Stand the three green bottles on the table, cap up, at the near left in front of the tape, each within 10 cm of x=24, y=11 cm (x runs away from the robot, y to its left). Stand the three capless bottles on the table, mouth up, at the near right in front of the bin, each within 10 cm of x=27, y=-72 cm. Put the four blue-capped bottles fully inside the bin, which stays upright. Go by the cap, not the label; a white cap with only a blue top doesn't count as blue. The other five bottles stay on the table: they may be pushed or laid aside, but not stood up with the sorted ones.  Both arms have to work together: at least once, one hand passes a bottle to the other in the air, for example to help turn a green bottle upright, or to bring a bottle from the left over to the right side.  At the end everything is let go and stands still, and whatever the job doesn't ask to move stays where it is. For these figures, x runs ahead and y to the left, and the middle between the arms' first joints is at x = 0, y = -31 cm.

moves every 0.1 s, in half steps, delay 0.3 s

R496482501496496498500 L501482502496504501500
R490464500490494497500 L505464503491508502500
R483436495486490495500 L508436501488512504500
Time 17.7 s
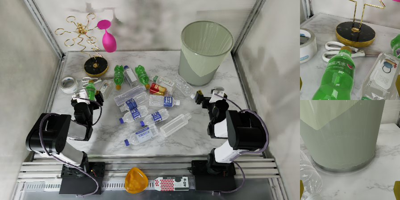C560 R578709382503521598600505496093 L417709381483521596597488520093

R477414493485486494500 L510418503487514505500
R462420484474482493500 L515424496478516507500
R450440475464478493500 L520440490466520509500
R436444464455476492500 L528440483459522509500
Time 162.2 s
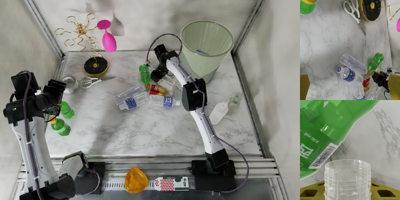C560 R508732421474594522561499579034 L410664348502576565531438572078

hold
hold
R500482500 L515506516498506504513
R500466500 L533514532496512508513
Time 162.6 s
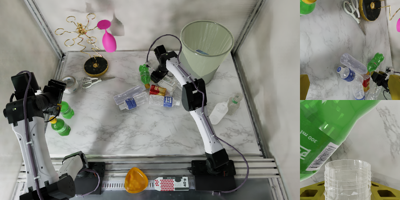C560 R508733421474594521560499580034 L410664348502576565531438572078

R500440500505500503490 L547522550494518512507
R500426497508500504490 L548526564494516515500
R510416484507504502490 L538524564497510515500
R518388478510506503490 L531520562500508516500
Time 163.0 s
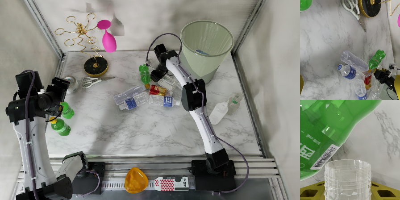C560 R508730421473594522560499580034 L414665349505577564536439571090

R523366477514508505490 L525516554501504514500
R528354471518512504490 L532512557504506515500
R533362461515516503490 L540516560502508516500
R529394472514516502490 L529512553503506513500
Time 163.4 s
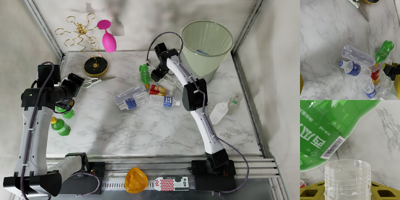C560 R509726419474594520560500580034 L423670357507581559547445569090

R533412474513520500490 L533510555504506515500
R540426466512524499490 L540508560505508516500
R550432450509528498490 L554510569505512516500
R552422449513530497490 L556508575505512516500
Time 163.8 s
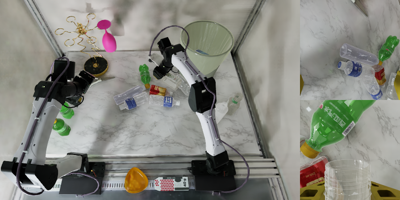C560 R512712412473594522563499578034 L429674363506582556555450567090

R552422449517532499490 L555502576508512517500
R552430449518532501490 L559498576511512517500
R552446446516532500490 L560502573511514517500
R550456448516532500490 L561504571509514518500
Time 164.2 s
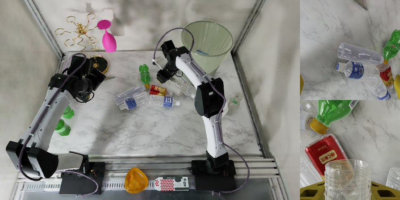C560 R518708401477595520569501572034 L438679370505585552564457564090

R550462448517534502490 L560508573509514518500
R552466446517534502490 L562508573509516521500
R550468448517534502490 L564510572509518521500
R549472449517534502490 L566512571509518521500
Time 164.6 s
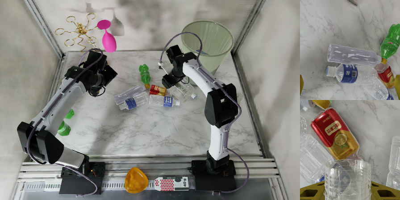C560 R525705389481596522577501564034 L448683379503585552571462559090

R550480448517534502490 L564514569509518521500
R551486445516534500490 L563516567508518519500
R551492445516534500490 L565518566506518521500
R550496448518534501490 L565520566507518522500
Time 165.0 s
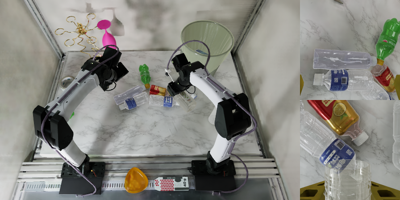C560 R531705379483596523583502555034 L457686386501586552578467553090

R549510452517534502490 L565526563507520522500
R546520459516534500490 L564530559506520523500
R539536475516534500490 L564532559506520523500
R532548485517532499490 L565532561506520523500
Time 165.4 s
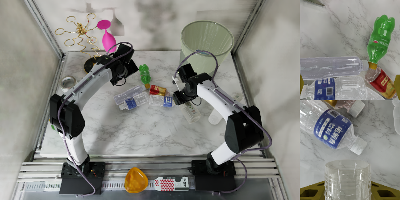C560 R539708366486596525590502543034 L468690396500585553585473544090

R525558503517528499490 L560540554504520525500
R516558518518524501490 L558546551503520526500
R509550528521518501490 L551556546501520527500
R506550531520514500490 L548560541499520528500
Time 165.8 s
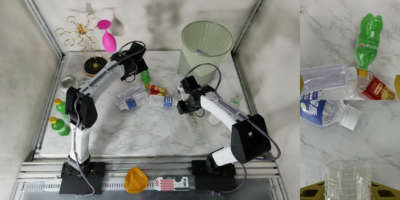C560 R544715358490597524594502533034 L477694404499584554590478537090

R508536527516512498490 L529550523499514524500
R509524524516510498490 L520550520499512524500
R509514521516510498490 L515548516497510522500
R511514517513508497490 L517548522499510521500
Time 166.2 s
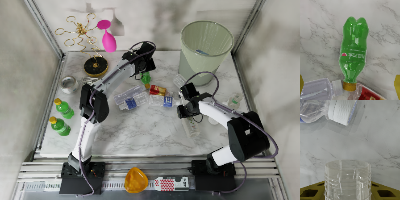C560 R545727357491596526596502527034 L488701414498582557595484527090

R513514510510508497490 L514550512496510521500
R513512510509508495490 L509550505494508522500
R513510507509508495490 L508544504495508519500
R513508507509508495490 L505538503496506518500
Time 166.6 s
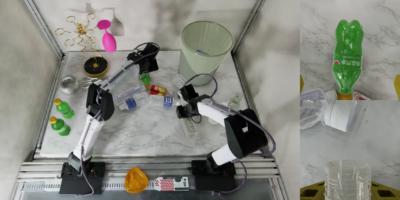C560 R544729359490595528597502526034 L491706418497581558597488523090

R515508506509508495490 L503540500495506517500
R515508506509508495490 L503540500495506517500
R515508506509508495490 L504542502495506517500
R515510506508508494490 L504542502496506518500
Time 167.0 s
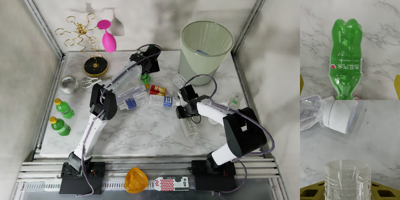C560 R544731359490595529597503526034 L492709419495582558598491520090

R514508505508508494490 L503538500497504515500
R515506506508508494490 L502532496497504515500
R514504505509508495490 L502526496497504512500
R514502505509508495490 L502524496497504512500
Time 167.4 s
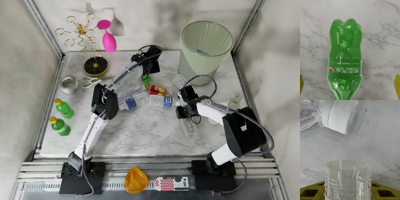C560 R544731359490595529597503526034 L493712420494582558598493519090

R515504503509508495490 L502524496497502512500
R512498506508506497490 L502524496497502512500
R506494508506504498490 L501524494496502511500
R502490509507502499490 L497520492496502508500
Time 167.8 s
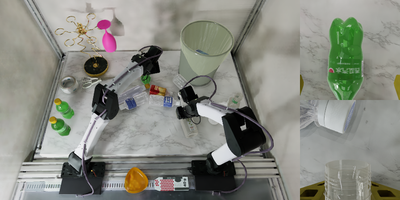C560 R545732359491595529597501525034 L493712421494582558598494518090

R499490506 L495508494
R500492503 L494500499
R497492500 L496500498
R499496498
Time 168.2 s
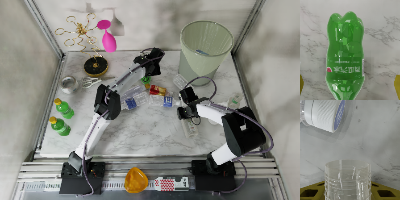C560 R546733360494595532597499523034 L494715420491582557599499517090

hold
L500496500
L501490502
L502486503
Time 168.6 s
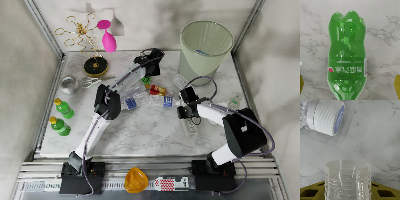C560 R546732360493594533597499522034 L493716420490582556599500517090

L502486503
L502484506
L504484505
L504484505
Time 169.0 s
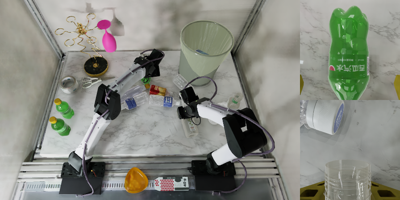C560 R546732360493594533597499522034 L493717419489583555599501517090

L504484505
L502486506
L504484505
L504486505
L504486505
L504486505
R499500498498500501526 L500508516505496496500
R499500498498500501526 L495530527503494495500
R499500498498500501523 L496532524502494496500
L496552521
L492570522497494500500
L489584521496494501500
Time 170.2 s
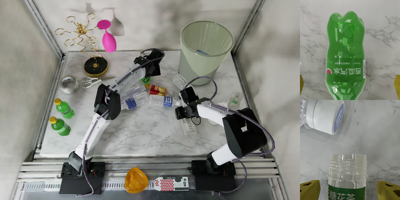C560 R546732360493594533597499522058 L494716421491581558599499517090

L486592518494494502500
R500500500493500498500 L487604513489496506500
R499500498488500497500 L485612507486496508500
R500500500482500496500 L484618502485496510500
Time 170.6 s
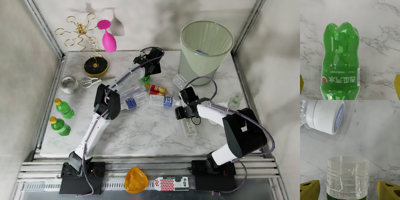C560 R546732360493594533597499522059 L494714424493579561598495518090

R500502503482500496500 L486610501486498508500
R502508499479500496500 L485600504488498507500
R502514493479500496500 L484596502488498507500
R504512492469500493500 L483598498486498508500
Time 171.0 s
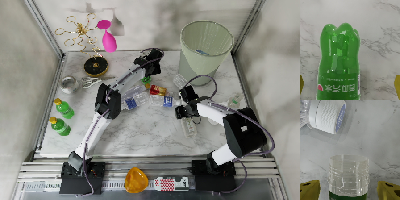C560 R546731360494595530597499523059 L495718425493579561598495518090

R505512493460500491500 L483598495485498510500
R506512495453500489500 L484600492485498510500
R510514487447502488500 L483600491485498510500
R516516475443502486500 L483598491485498510500
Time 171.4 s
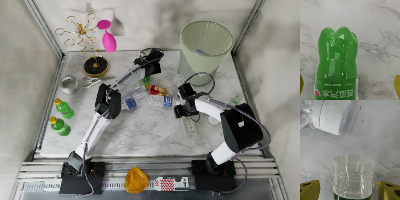C560 R545731360495597522597500523059 L495718427494578563598493519090

R518516468440502486500 L483590491485498510500
R518514465438500485500 L487566493488498507500
R519514462436500487500 L493532495492500503500
R520512461450500488500
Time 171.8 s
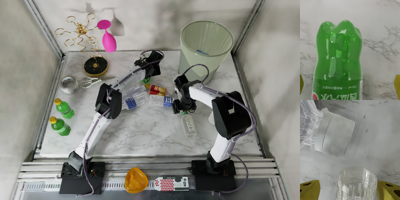C560 R543731363499600504597500523059 L494725426492579560598496519090

R521508458463502491500 L502490499
R520504461472502494500 L503490498
R516504472478502494500 L503490498
R514506479482502496500 L502490499
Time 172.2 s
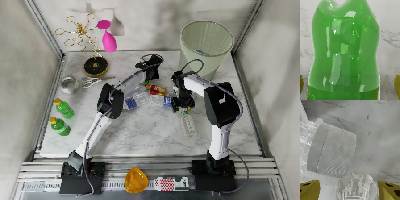C560 R543733363503599485597500523059 L492732426489581557598499520090

R513508485483502495500 L502490499
R512508486485502497500 L502490499
R507506487488500497500 L502490499
R504502489494500499500 L500490500
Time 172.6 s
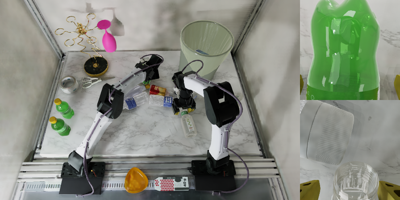C560 R545732360505598480597500523059 L492732426489582557598499520090

R501500494 L500494500
L500494500
L500494500
L501494502
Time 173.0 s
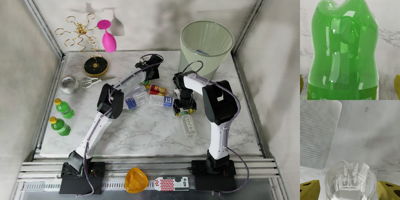C560 R546733359506596474598500522059 L492732425490582557598499520090

L501494502
L501494502
L501494502
L500496500
L501496502
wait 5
R498498504
R498498504
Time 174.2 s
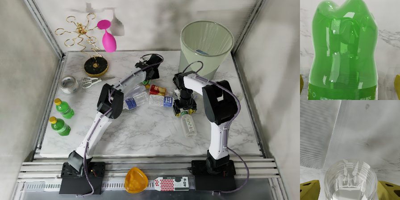C560 R546733358506596473598500522059 L492731426490582557598499520090

R498498504502500499460 L500498500502500499460
R498498504502500499460 L500500500500500500460
R498498504502500499460 L500500500500500500460
R501498504502500499467 L500500500500500500460
R501498504503500500467 L499500498500500500460
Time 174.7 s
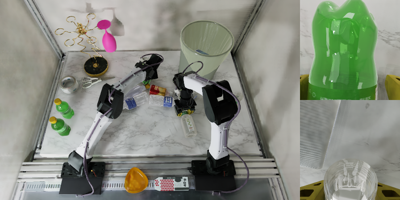C560 R546733358506596473598500522040 L492731426490582557598499520072

R501498504502500499467 L500500500500500500460
R500498503
R500498503
R501498504
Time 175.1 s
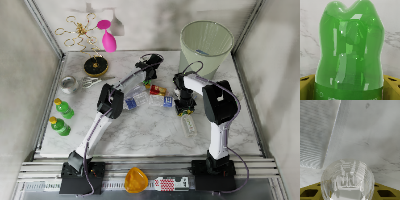C560 R546733358506596473598500522034 L492731426490582557598499520058

R501498504
R498498504
R498498504
R498498504
R501498504
R500498503
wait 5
R500486500 L499482498
R500472500 L499462498
R502450499 L496426498506500498490
R505432491 L494394499511502494490
R515406480498500501490 L465382492504510502490
R526390475500500503490 L442374484497518510490
R537390466502502503490 L428400480491522517490
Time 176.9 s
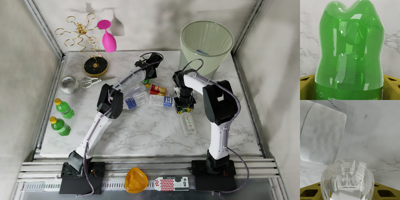C560 R545730361505597476598500522034 L492727426490581557598498519058

R547398466504504505490 L425436475484522522490
R546418464502502503490 L441472470481522525490
R546424464505500506490 L448494460475524527490
R547426466508500507490 L450494455474524528490
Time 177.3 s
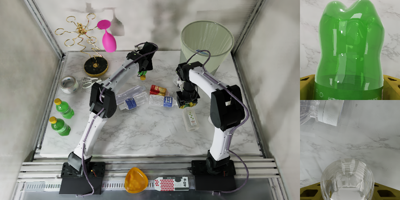C560 R547715361502598482598502520034 L485708426492580560599499514058

R544430468511500507490 L451484457477522523490
R547430466513500507490 L443476456479522524490
R546430464513500507490 L440474456479524524490
R542438467513500507490 L444480455479522524490
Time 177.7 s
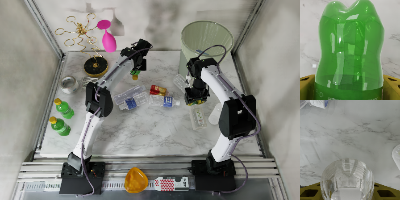C560 R553704359499599488599503516034 L478707423488584554599510505058

R545438467516500508490 L442488452474524525490
R545438467519500508490 L438496447473524527490
R539446472519498508490 L443498450474522525490
R537448473522498508490 L436496444471522528490
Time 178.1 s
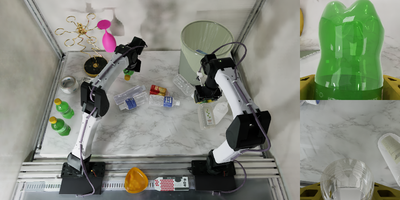C560 R562691355496600499599504512034 L469703418484587547597522494058

R539450475525496509490 L432494442471526531490
R546454477527498509490 L421496432466528534490
R547458479531496507490 L415494427464528538490
R546468481532494505490 L412490430465528540490
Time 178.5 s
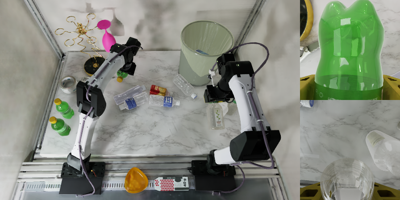C560 R570682351495599512600504508034 L461704412478590538593531481058

R547480486534494504490 L410492428464530541490
R553494489538494503490 L409492426461530541490
R554498501542492502490 L408492425459530542490
R555502512550490499490 L410490424458530541490
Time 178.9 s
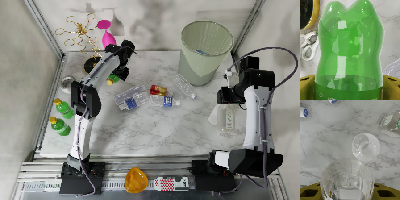C560 R581674346495596527600504503034 L451704404470591527585539464058

R554502524553486496490 L411490420458532541490
R552508528555486492490 L413490418457532539490
R550508532558484490490 L415488417454532539490
R549510533560484489490 L416488419453532537490
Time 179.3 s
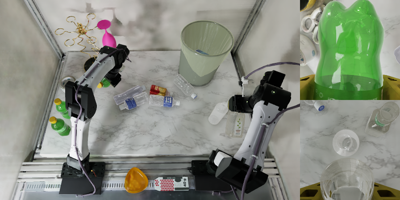C560 R591675340497591542600505496034 L440704395459590517572543446058

R549510533563484486490 L419490416451532538490
R544510534563484483490 L421492412450532537490
R542512534564484481490 L424490412450532537490
R536512533564484481490 L425490414449532535490
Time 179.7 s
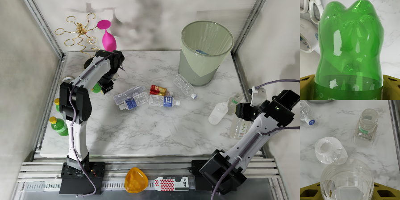C560 R600679339500580560600506493034 L429705385448585507558541429058

R535512531565486479490 L425490414446532535490
R526516530565486479490 L426492416446532535490
R518518529565486479490 L426494416445532533490
R505516529562484479490 L429502419445532533490
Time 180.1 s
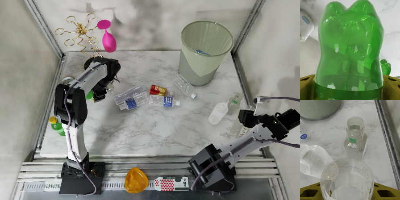C560 R606686339502565576599506492034 L420706374438578499542532415058

R499512528558484480490 L431506425446530532490
R499492524546486481490 L446502448460524526490
R500492520535488483490 L458512466470520521490
R502494516528488483490 L467518480480516516490
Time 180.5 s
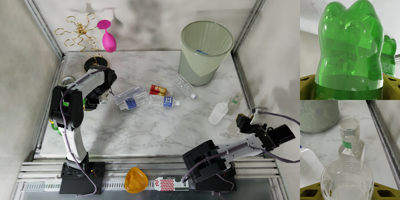C560 R607696341504545589600506493034 L411708362428569490527515405058

R499506511520490487490 L471520482483514514490
R496512508515490490490 L477520487487510513490
R497510505514492492490 L484520492490508510490
R495510507512492493490 L488522494490506510490
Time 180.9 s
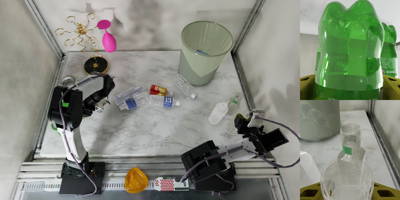C560 R608698343504534594600503495034 L406712357423563487520504402058

R494514505511492494490 L488522491489506509490
R494512505509492495490 L487524490487506510490
R492510503509492495490 L486524485483506511490
R491510505509492495490 L486522485483506511490
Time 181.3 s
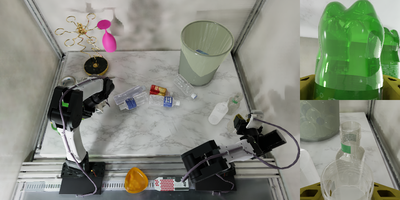C560 R608700343504531595600500495034 L406715357423563489518505402058

R490512503509492495490 L486522485483504511490
R490512503509492495490 L485520484483504511490
R490510503509492495490 L485520484483504511490
R490506503509492495490 L485516481483504511490
